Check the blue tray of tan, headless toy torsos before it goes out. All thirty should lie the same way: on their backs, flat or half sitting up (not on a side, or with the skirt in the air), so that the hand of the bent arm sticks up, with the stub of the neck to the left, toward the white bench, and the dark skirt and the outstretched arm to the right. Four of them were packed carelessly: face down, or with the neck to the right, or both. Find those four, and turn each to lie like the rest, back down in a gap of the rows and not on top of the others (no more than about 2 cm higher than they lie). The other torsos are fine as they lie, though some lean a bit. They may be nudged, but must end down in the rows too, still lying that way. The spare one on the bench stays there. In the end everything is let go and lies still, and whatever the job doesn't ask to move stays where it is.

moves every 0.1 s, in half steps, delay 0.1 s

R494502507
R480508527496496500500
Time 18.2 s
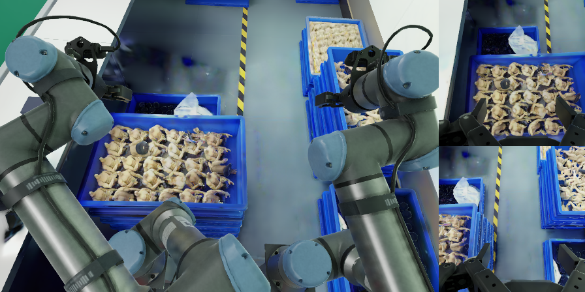C560 R582643368503587549600500493088 L426644375503588547600499495087

R455518556492492501500
R429530585487486501500
R403546605485482501500
R380564623482480498500
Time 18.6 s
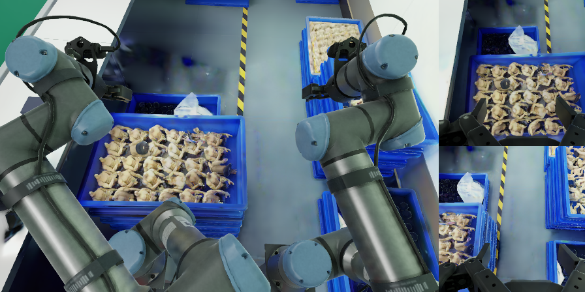C560 R573647379501590544600500499088 L426644375503588547600499495087

R357586631478478500500
R336608633476476498500
R321632626476474498500
R308654614475474497500
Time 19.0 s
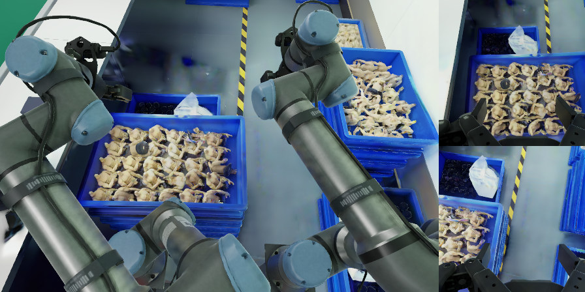C560 R546663403496595531599500514088 L426644375503588547600499495087

R303672596475476497500
R304688574475476497500
R312696552477476496500
R326698532478478493500
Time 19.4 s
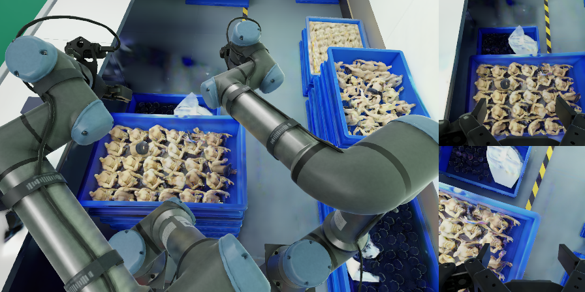C560 R510695419494599514596501529088 L426644375503588547600499495087

R347690513481480494500
R370674500483484494500
R396648490486486497500
R423612489490490495500
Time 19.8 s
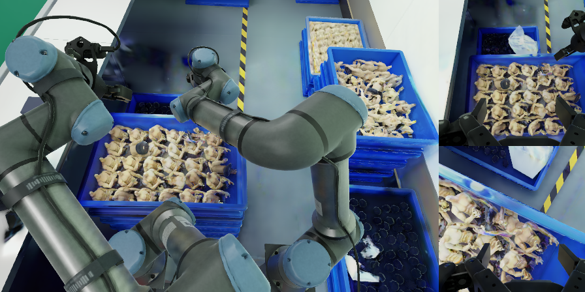C560 R483729422497600502591502540088 L426644375503588547600499495087

R455570489493494498500
R481530494
R496508500
hold
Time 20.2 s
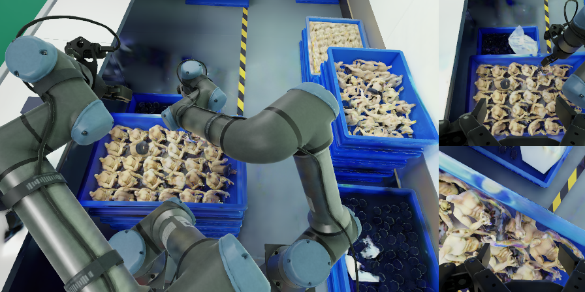C560 R476741420498600497590503544088 L426644375503588547600499495087

hold
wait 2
R496508501501512497460
R494516500503526497460
R494514500503524497460
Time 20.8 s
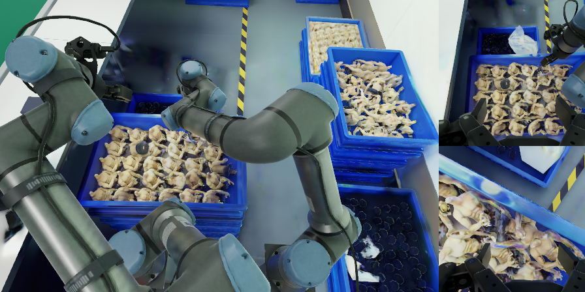C560 R475742421499600498592502540079 L426644375503588547600499495087

R497516499501516497468
R500518500499512498484
R498522501499514498492
R496518501501512497500
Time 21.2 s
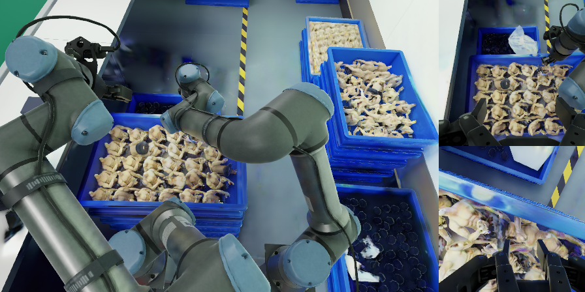C560 R475745421500600499596500529038 L426644375503588547600499495087

R498516501501510497500
R498510501502508499500
R500512500
R499512498
